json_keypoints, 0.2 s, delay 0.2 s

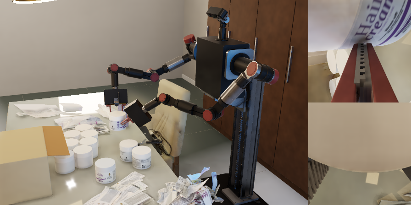R 557 -235 170, 8 41 -91, 99 -15 2, 60. L 549 -119 166, 67 -45 -59, -57 20 -80, 0. Camera 985 1617 941, -32 -88 -34, -94 34 0
{"right": {"points": [547.6, -283.3, 278.8, 517.5, -228.6, 168.7, 597.0, -240.6, 170.4]}, "left": {"points": [468.3, -65.3, 236.6, 542.9, -117.4, 157.7, 554.3, -121.4, 173.7]}}

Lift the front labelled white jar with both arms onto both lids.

{"right": {"points": [542.1, -253.0, 280.1, 513.0, -198.3, 170.1, 590.4, -209.3, 171.9]}, "left": {"points": [463.1, -34.0, 236.2, 537.7, -89.8, 159.9, 548.7, -93.6, 176.1]}}
